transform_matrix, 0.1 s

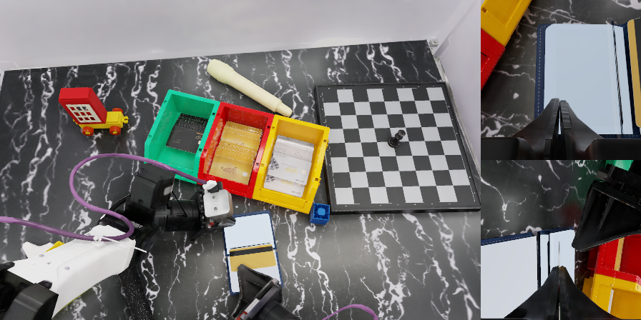R 212 -10 56, 60 69 -39, 51 4 86, 0. L 318 4 31, 5 -90 -42, -100 -7 3, 0. Camera 133 -8 753, 40 -2 -91, -7 -100 -1
right matrix: -0.612 0.511 0.603 0.212 0.719 0.041 0.694 -0.010 0.330 0.858 -0.392 0.056; gripper: 0.000
left matrix: 0.058 -0.997 0.048 0.318 -0.421 -0.068 -0.904 0.004 0.905 0.033 -0.424 0.031; gripper: 0.000

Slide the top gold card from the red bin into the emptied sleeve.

left matrix: 0.045 -0.998 0.054 0.325 -0.416 -0.068 -0.907 0.001 0.908 0.018 -0.418 0.035
